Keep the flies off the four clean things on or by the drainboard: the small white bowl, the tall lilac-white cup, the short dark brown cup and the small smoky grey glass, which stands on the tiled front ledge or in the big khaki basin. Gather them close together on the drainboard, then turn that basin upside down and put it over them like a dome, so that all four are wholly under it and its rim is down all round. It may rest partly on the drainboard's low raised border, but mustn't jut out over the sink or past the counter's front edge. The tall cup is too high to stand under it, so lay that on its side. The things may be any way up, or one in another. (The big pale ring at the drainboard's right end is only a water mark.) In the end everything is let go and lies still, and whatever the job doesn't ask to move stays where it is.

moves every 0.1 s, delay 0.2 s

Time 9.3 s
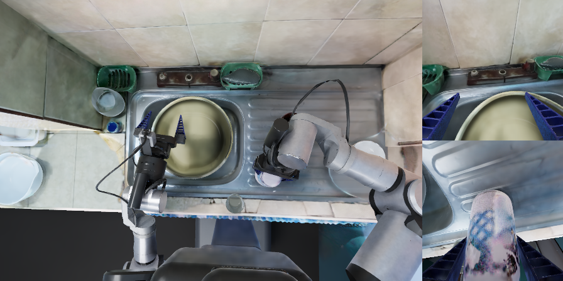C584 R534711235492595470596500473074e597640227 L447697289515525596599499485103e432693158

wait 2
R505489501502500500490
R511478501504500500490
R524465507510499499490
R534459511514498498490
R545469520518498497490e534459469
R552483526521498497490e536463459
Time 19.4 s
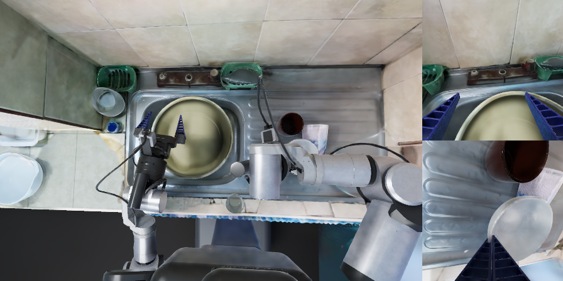C584 R544709248534594510591465522004e582635237 L447697289515525596599499485103e432693158

R500522501
R500513499
R499507500e496486503
R499506499e495483504
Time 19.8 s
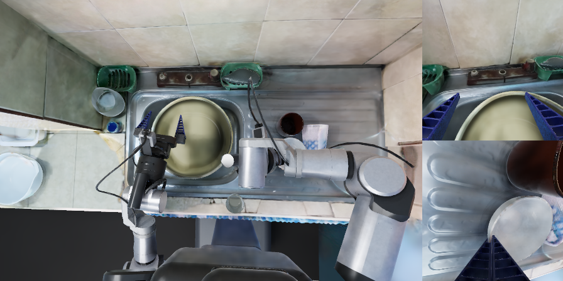C584 R541720251534594509591465522004e576637239 L447697289515525596599499485103e432693158

R502501502501500500528
R501501500500500500528
R500501500500500500520
hold
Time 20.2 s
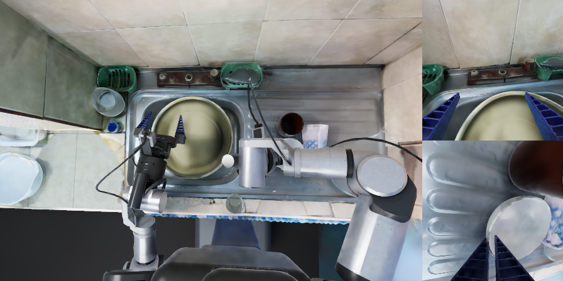C584 R541722250534594509591465522019e575634240 L447697289515525596599499485103e432693158

hold
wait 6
R495491496497502502500
R490483493495504504500
R478478485493507508540
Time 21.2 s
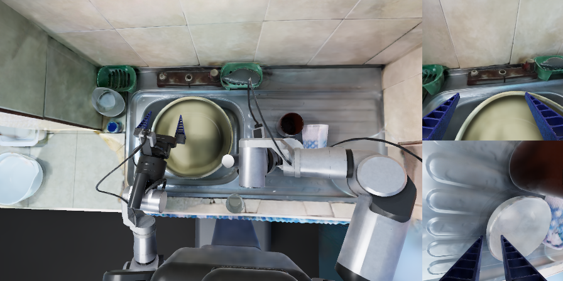C584 R540722250533594507591466522030e575633240 L447697289515525596599499485103e432693158

R469478473490509510540e498486502
R463477467489509510540e494487502
R461478466490509510532
R459478464489509510519
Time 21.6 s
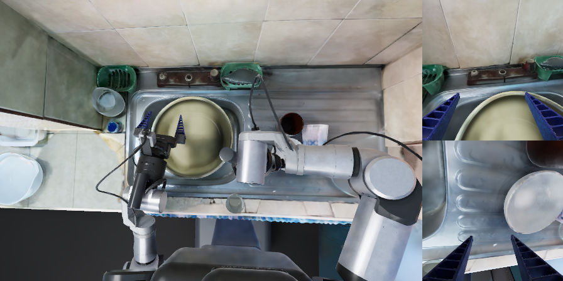C584 R529712239521597490597481514076e574630240 L447697289515525596599499485103e432693158

R460478463489508509507
R463480465490507508500
R465481467490506507500
R475486476493504505500
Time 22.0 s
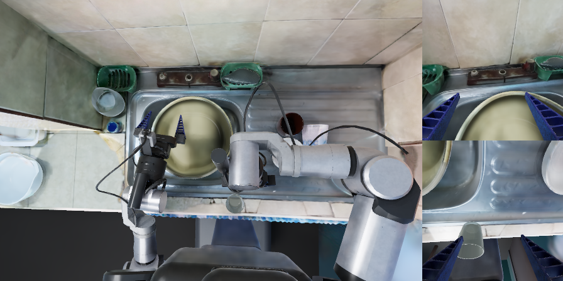C584 R512704224506596473600495503095e571630241 L447697289515525596599499485103e432693158

R483490484496503503500
R492495491498501502500
R497498497
hold
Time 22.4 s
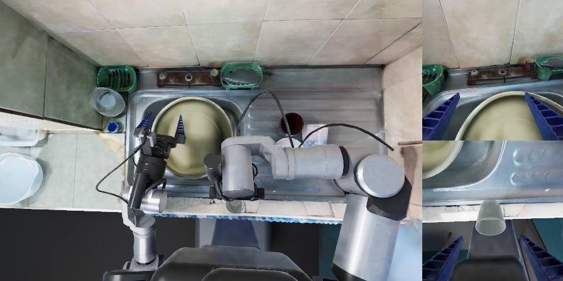C584 R505700217500594466600499498095e568630242 L447697289515525596599499485103e432693158

hold
hold
R501508496
R501518492500501500500
R502529488
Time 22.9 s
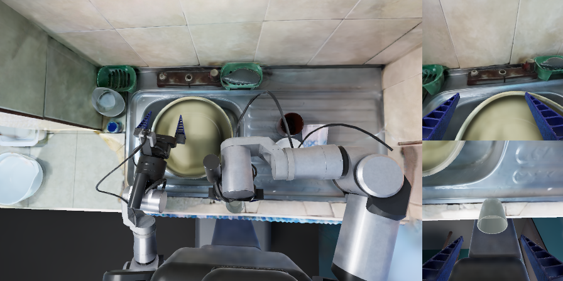C584 R504700216499594466600501499095e568632241 L447697289515525596599499485103e432693158

R501535485
R501528487
R501519491
R500509496499500499460
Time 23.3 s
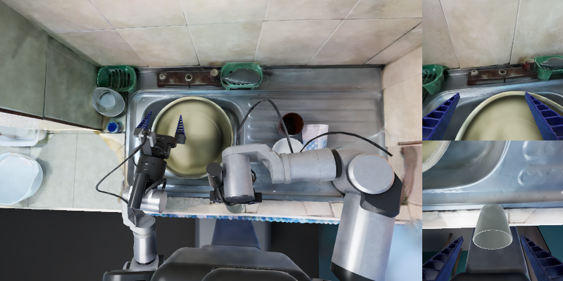C584 R504712211499594466600500498095e568637241 L447697289515525596599499485103e432693158

R501503498499500499460
R500500500500500500460
R501500500500499500460
R501500500500499500460
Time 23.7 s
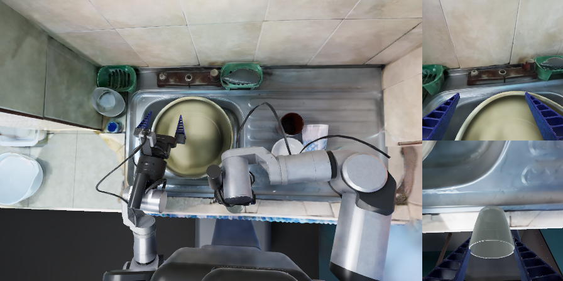C584 R504715210499594465600500498062e568639240 L447697289515525596599499485103e432693158

R501500500500500500460
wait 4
R504489503
R508478507
R521475522503500501490
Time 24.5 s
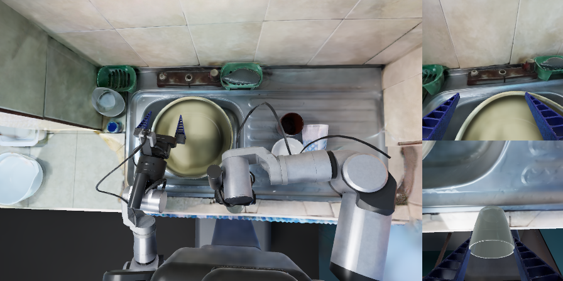C584 R505713210499594465600500498062e570637240 L447697289515525596599499485103e432693158

R535478533504500501490
R544480540503500501490
R545481542503500502490
R547485545
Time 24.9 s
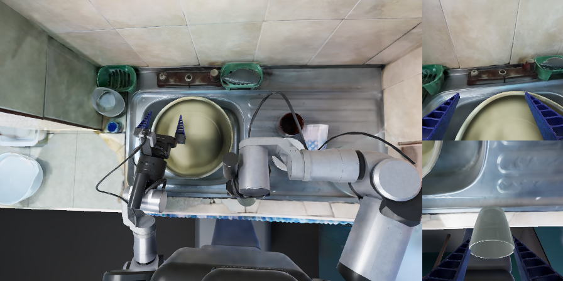C584 R518704222499595468600501500062e581631237 L447697289515525596599499485103e432693158

R548488545
R548495545499502499490
R548500546497502498490
R539518538497502498490
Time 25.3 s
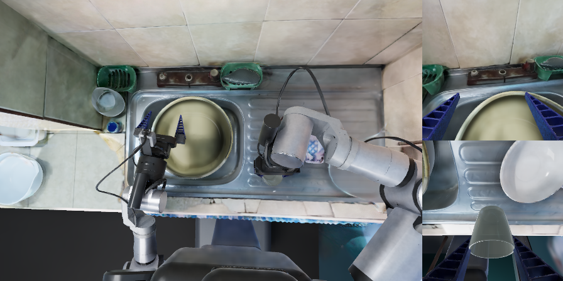C584 R538699240498595470600502500062e591627233 L447697289515525596599499485103e432693158

R531533530497502498490
R516537514498501499490
R506534506e494509503
R500522501e495503503
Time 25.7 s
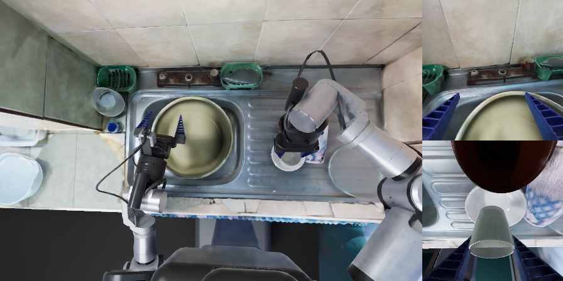C584 R552709253500594466600499499062e591630233 L447697289515525596599499485103e432693158

R501511501
R499505501
R499504501
R500502501500500500520
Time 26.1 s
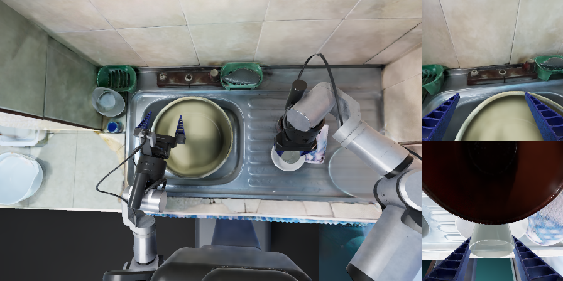C584 R552716253500594466600500499062e590632233 L447697289515525596599499485103e432693158

R499501501500500500520
R499501500500500500517
hold
hold
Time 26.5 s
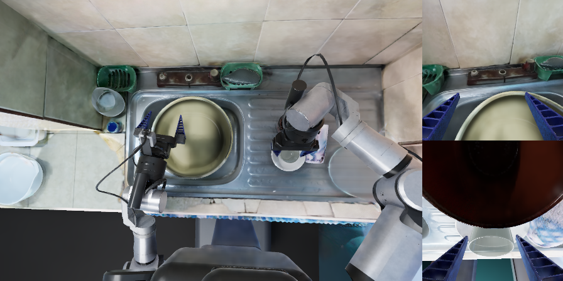C584 R552716253500594466600500499080e590632233 L447697289515525596599499485103e432693158

hold
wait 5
R498488499 L502501499495501503460
R497477497 L503502498490501506460
R507469488501503500500 L507498497484502509460
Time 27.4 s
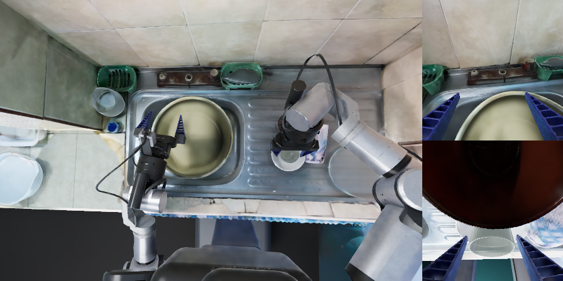C584 R551715252500594466600499498080e592631232 L447699288515529595599500484090e431693161

R518468478503506499500 L510499495479504512476e470499555
R534476469504508499500 L514497495478505513488e467493570
R542484463504509500500 L516500493477505515500
R549488460504511499500 L522502489476505514500
